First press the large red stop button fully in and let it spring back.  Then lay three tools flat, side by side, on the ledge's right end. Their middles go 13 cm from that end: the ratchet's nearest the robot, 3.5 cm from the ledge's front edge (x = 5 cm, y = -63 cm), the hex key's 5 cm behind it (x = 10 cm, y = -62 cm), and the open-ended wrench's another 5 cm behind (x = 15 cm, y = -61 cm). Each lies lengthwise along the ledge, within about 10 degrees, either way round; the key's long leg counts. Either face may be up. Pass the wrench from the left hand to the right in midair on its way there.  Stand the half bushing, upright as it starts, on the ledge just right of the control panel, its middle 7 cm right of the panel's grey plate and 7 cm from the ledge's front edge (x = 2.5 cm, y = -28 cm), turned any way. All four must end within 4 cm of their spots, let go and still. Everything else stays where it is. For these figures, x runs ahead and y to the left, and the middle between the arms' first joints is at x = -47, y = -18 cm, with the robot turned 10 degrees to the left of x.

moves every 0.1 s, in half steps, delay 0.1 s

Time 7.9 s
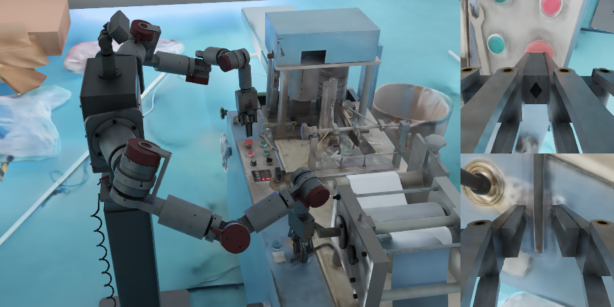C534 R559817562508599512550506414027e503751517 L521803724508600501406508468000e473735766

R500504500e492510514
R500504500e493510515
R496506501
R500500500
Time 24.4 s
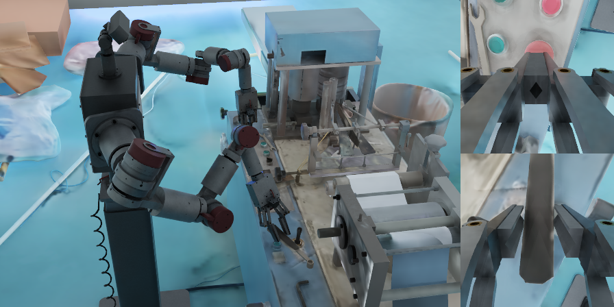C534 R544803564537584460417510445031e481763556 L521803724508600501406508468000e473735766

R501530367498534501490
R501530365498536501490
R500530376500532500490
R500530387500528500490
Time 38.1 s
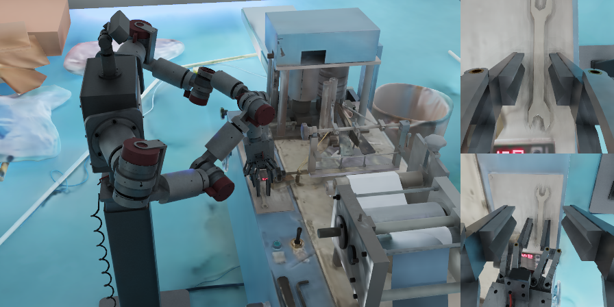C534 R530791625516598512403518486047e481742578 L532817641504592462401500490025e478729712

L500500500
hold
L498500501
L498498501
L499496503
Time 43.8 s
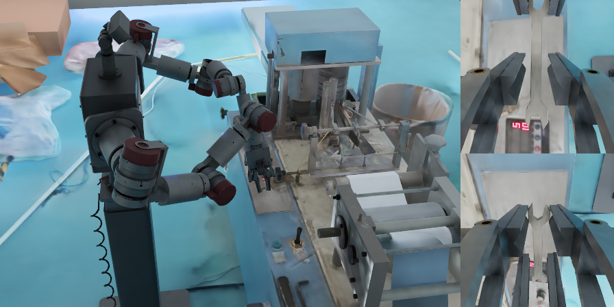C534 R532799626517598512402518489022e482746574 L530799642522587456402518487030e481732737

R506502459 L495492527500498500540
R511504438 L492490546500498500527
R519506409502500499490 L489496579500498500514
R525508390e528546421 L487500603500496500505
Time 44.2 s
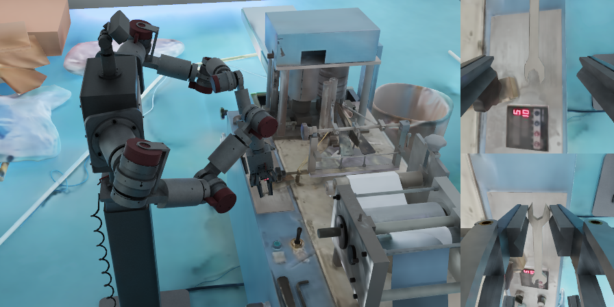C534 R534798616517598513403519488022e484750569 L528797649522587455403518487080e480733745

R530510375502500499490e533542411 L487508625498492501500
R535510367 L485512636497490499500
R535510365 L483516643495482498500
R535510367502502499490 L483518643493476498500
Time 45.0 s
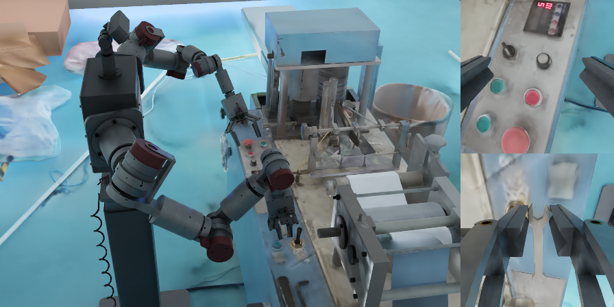C534 R547801564518597517403520486022e492761533 L522799702541579454413519454082e446739792

R535508367504500499490 L471526645485452493500
R536512369 L467528645483454496500
R544518372 L464530644485456495500
R550524377e501476416 L462532643486454497500e352504498
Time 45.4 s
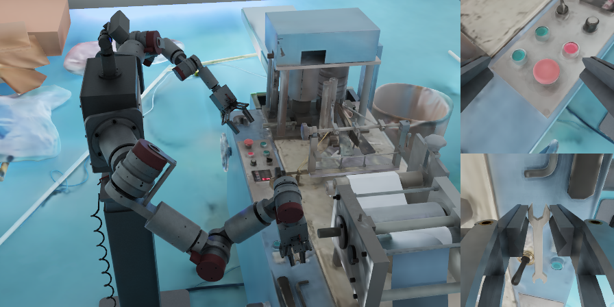C534 R554803538517597519403520486022e493760514 L519800731563568462438515423082e414734805

R553528380e503470424 L462530638483452496500e355530473
R555530379 L463530636480450497500
R550534396 L470524618482458496500
R548530407 L476518601483464496500
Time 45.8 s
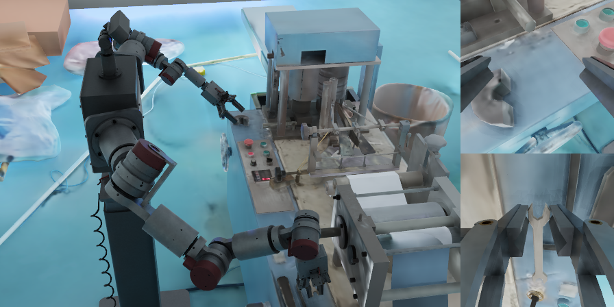C534 R565810513517597519403520486022e494754501 L514803760576561478468506405082e387737801

R532526437 L483512568490474497500
R518522463 L488508543493482498500
R509516484 L494504519496492500500
R503512497 L498504505
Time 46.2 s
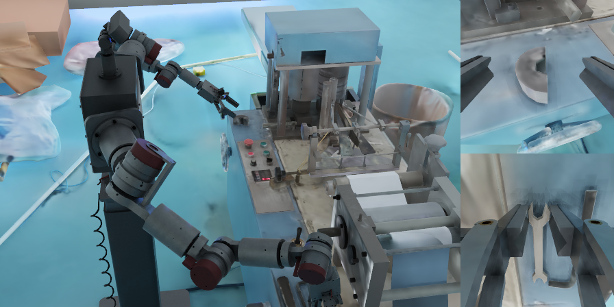C534 R571816502517597519403520487022e496749496 L512805773581558487485500401082e377741795

R500506500502500499514
R500502500502500499511
R499502498500500500509
hold
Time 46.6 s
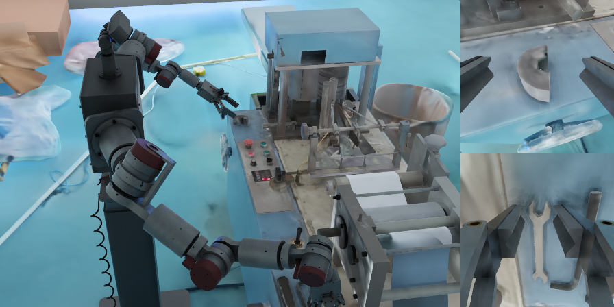C534 R572817502518596520403521487031e496749496 L511805774581558488485500401082e377741795

hold
hold
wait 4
R500496500 L504502499500500500480
R500492500 L507506502500500500481
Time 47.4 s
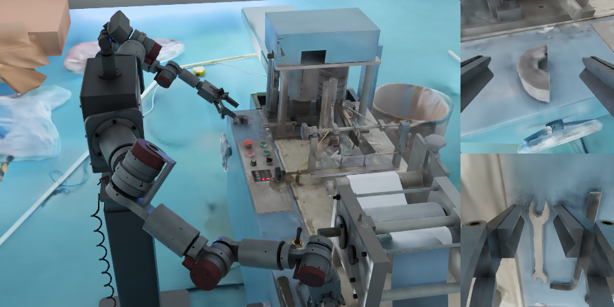C534 R571817502518596520403521487031e496749496 L511806774581558488485500401076e378742795

R497482499 L515514501500498500488
R492472496 L519520499
R481458494 L527526498
R470448494 L532530499
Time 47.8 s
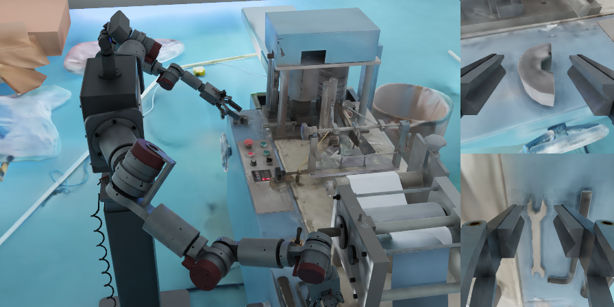C534 R570812501518596520403520487031e496749495 L514809775581558489486500401063e380745794

R463452493 L528526496
R460456491 L524522495
R469468492 L518514496
R479478495 L512508498
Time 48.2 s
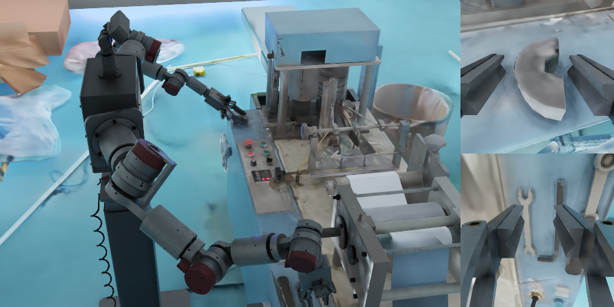C534 R563802500518596520403521487031e494749492 L519815774581558489487499401063e385750793

R489488498 L506504498502500499460
L502500499502500499460
L500500500500500500460
L500500500500500500461
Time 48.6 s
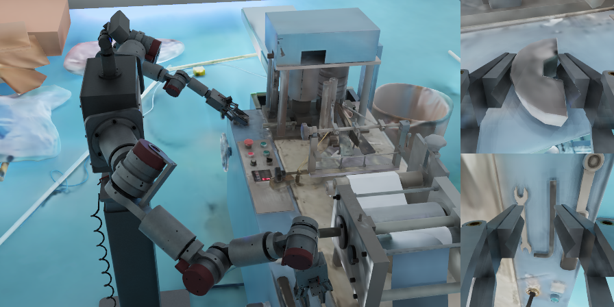C534 R561800500518596520403521486031e493749491 L521816774581558489487500401041e386751792

L500500500500500500461
L500500500500500500461
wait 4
L500494500
L500488500
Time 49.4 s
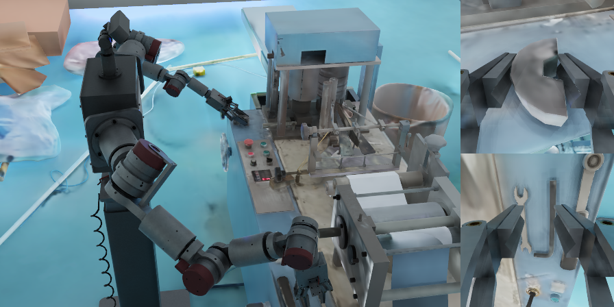C534 R561800500518596520403521487031e493749491 L520816774581558489487500401041e386751792

L500478487500502500490
L502470476500506500490
L505464451499510498490
L507462429499514498490
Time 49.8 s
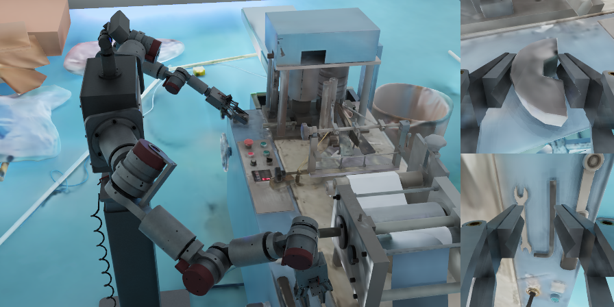C534 R561800500518596520403521487031e493749491 L520811770580558487483500401041e387749794

L508466403500518500490
L511468387500522500490
L514468379499524498490
L514470377499524498490
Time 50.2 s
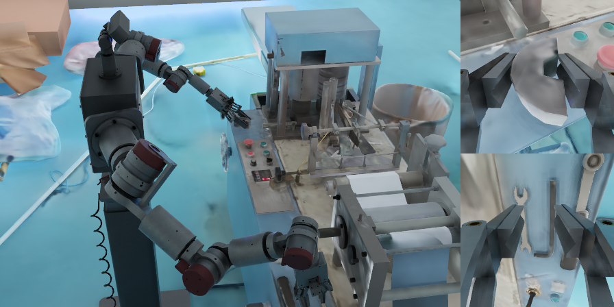C534 R561800500518596520403521487031e493749491 L521805748577559475469500405041e394750796

L514468377499524498490
L515466375499526498490
L517464374499526498490
L517464376499524498490
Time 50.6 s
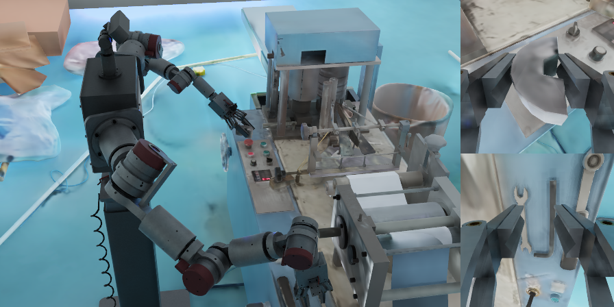C534 R561800500518596520403521487031e493749491 L523801722571559461452499412041e409753795

L517462376499524496490
L516462372499526496490
L517464374499524498490
L517466374499522498490
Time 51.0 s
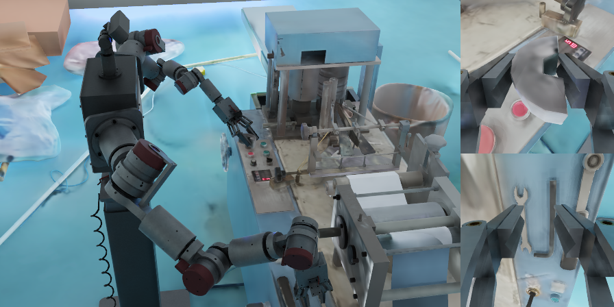C534 R561800500518596520403521487031e493749491 L525796696562559449437499422041e428757788

L520476373497520497490
L522486372497516497490
L522502372499510498490e564528403
L522508372499508498490
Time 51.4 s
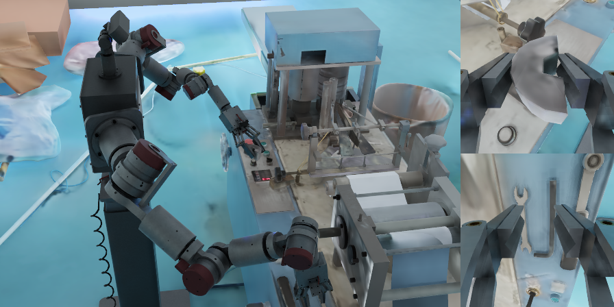C534 R561800500518596520403521487031e493749491 L529794670556559441428500431041e445761773

L523518374
L525522373
L524524371
L524524371497504499490
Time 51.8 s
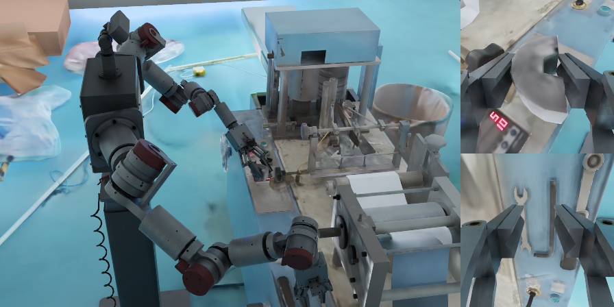C534 R561800500518596520403521487031e493749491 L536801642555559440426501433041e455765748

L522524372
L523524374
L523524374
L521520375497504499490
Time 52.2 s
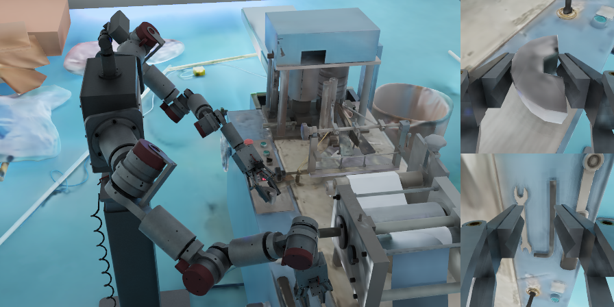C534 R561800500518596520403521487031e493749491 L541807620554559440425500433041e459763728

L516520394e515452403
L512518408e509448409
L511514438
L505510457
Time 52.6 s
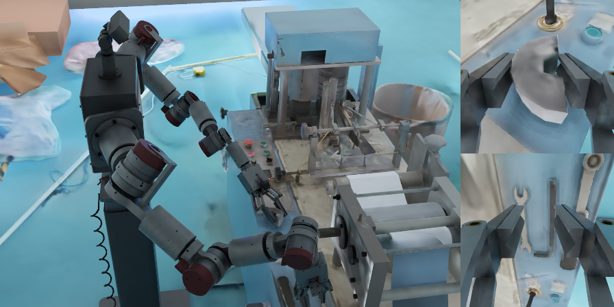C534 R561800500518596520403521487031e493749491 L545813601554558439425500434041e461755709

L502508478
L501502491
hold
hold
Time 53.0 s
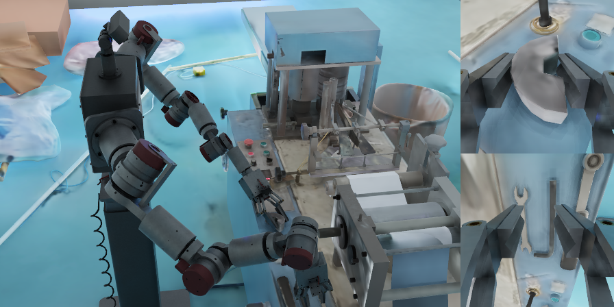C534 R561800500518596520403521487031e493749491 L546815597554558438425500434041e460752703

hold
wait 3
L500502500
L500504500
L500504500
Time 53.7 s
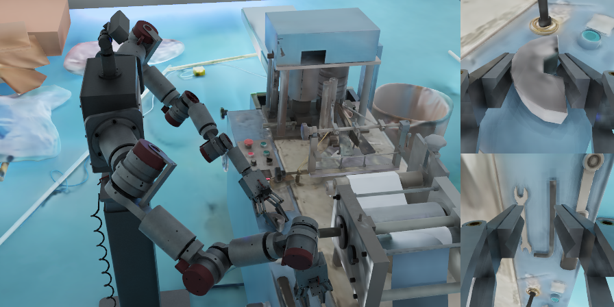C534 R561800500518596520403521487031e493749491 L546816597554557438425500434041e461751703

Le512488504
L500504500e512488504
L503504503
L501504502
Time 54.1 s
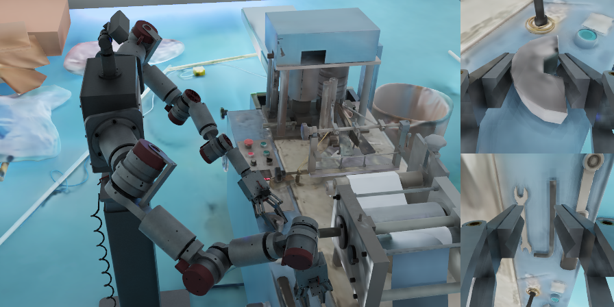C534 R561800500518596520403521487031e493749491 L545816596553557438424499435041e462750703

L501504502
L501506502
L501506502e509490501
L500506500e509488501
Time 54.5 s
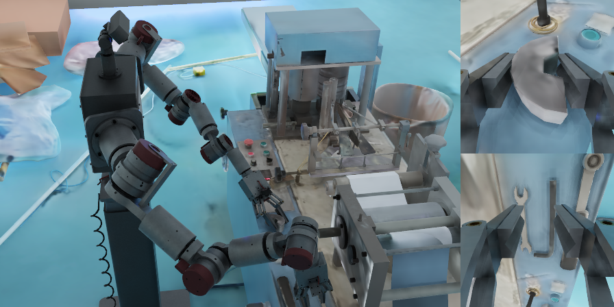C534 R561800500518596520403521487031e493749491 L545816595553557437424499434041e462750703

L504506505
L501504504
L500500500
L500500500
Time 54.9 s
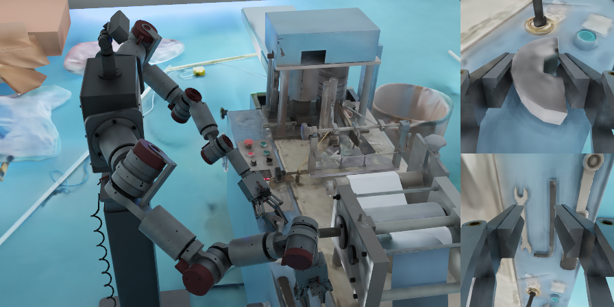C534 R561800500518596520403521487031e493749491 L545816595553557437424499435041e463749703

hold
L501504504
L501502502500500500516
L501502502500500500516
L501502502500500500513
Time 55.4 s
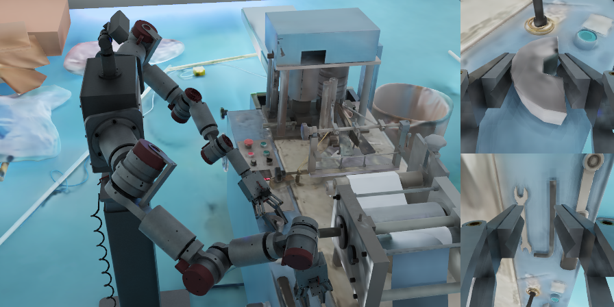C534 R561800500518596520403521487031e493749491 L545816595553557437424499435053e463749703

hold
hold
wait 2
L497496503
L496490506
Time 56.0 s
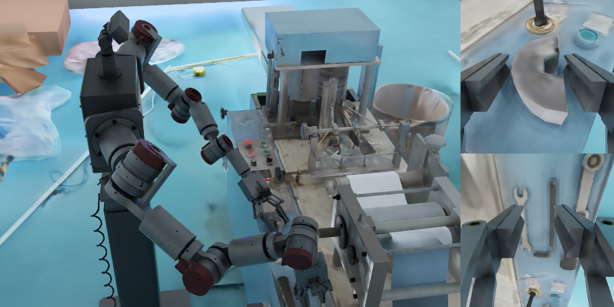C534 R561800500518596520403521487031e493749491 L545816595553557437424500435054e463749703

L492478514
L486468520
L482454532
L476442539e538486571
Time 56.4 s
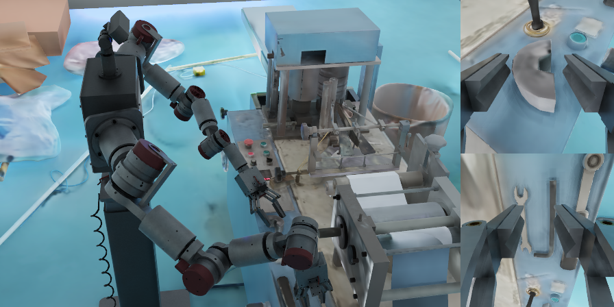C534 R561800500518596520403521487031e493749491 L541811598553557437424500435054e467749711

L478442543e535480564
L481446541
L485464529
L492476518
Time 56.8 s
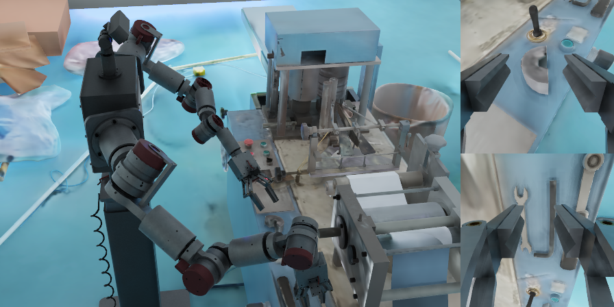C534 R561800500518596520403521487031e493749491 L535799606553557437424500435054e472747723

L497488510
L501496504
hold
hold
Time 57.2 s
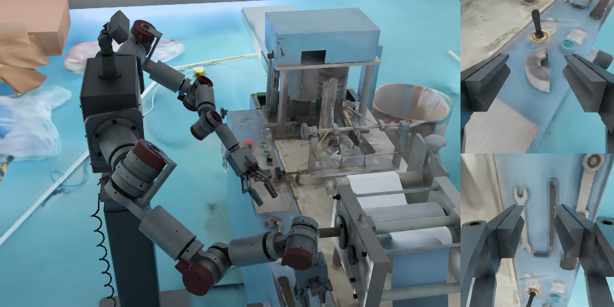C534 R561800500518596520403521487031e493749491 L535798607553557437424500435054e473746725

hold
hold
hold
hold
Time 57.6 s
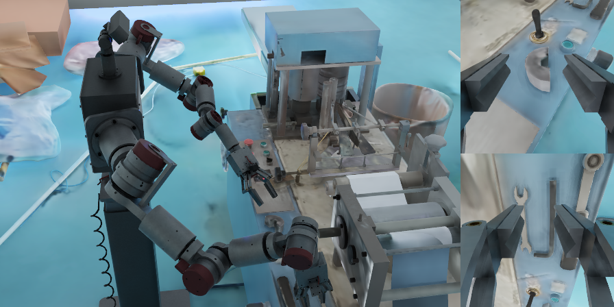C534 R561800500518596520403521487031e493749491 L535798607553557437424500435054e473746726

hold
hold
hold
hold
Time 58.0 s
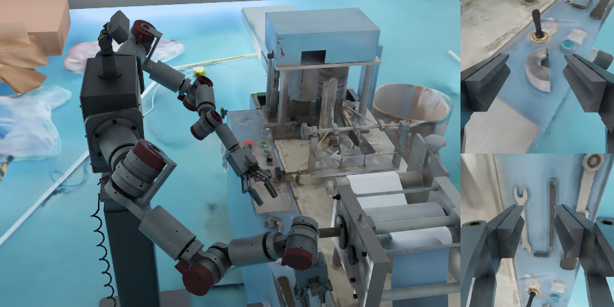C534 R561800500518596520403521487031e493749491 L535798607553557437424500435054e473746726

hold
hold
hold
hold
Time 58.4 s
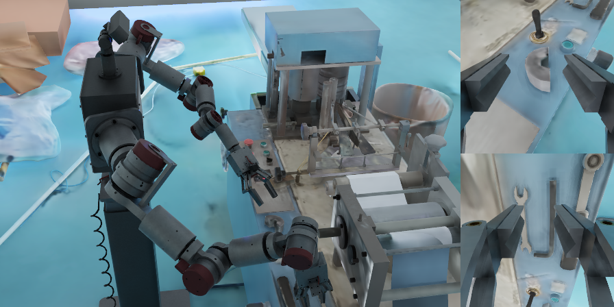C534 R561800500518596520403521487031e493749491 L535798607553557437424500435054e473746726

done
